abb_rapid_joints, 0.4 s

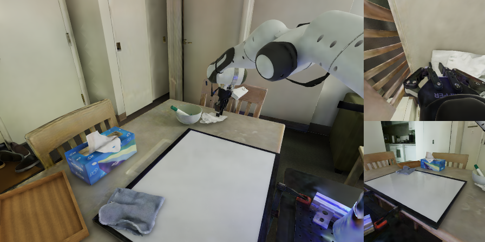R joints -31 66 -22 -63 33 129 -53, 571 -545 16, 13 -1 -99, 14 99 1, 30. Camera 248 444 508, 45 -76 -47, -86 -51 0
MoveAbsJ [-31.0,66.0,-22.1,-62.7,32.8,129.2,-53.2], vmax, fine, tool0;
g_MoveTo 29.9;

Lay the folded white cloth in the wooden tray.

MoveAbsJ [-31.1,67.1,-21.9,-61.5,32.7,130.4,-53.0], vmax, fine, tool0;
g_MoveTo 0.0;
